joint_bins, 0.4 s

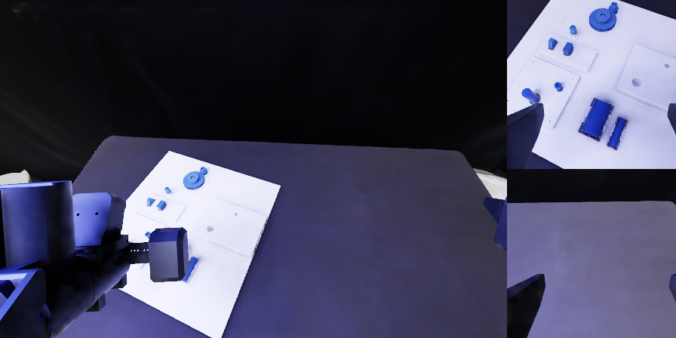R joints 0 70 73 -43 1 1, 354 -253 274, 77 -2 -64, -2 -100 0, 86. L joints 7 63 59 -46 0 0, 298 290 201, 64 8 -77, 13 -99 0, 85. Camera 178 94 543, 62 6 -78, 8 -100 -2

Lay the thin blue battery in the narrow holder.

done
